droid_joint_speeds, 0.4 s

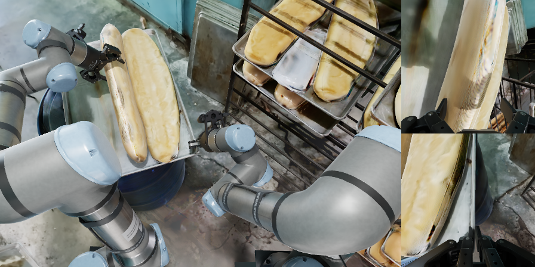R joints -45 -106 -137 3 95 29, 444 10 40, 29 41 -86, 34 -89 -31, 8. L joints -64 -109 -96 -60 61 -10, 665 310 173, 28 -41 -87, 50 -71 50, 88. Camera 42 -4 1005, 42 0 -91, 2 -100 1

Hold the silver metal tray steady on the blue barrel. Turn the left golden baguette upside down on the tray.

[0.00, 0.00, 0.00, 0.00, 0.00, 0.00, 1.00, -0.47, -0.29, 0.51, -0.33, 0.93, -0.21, 0.00]
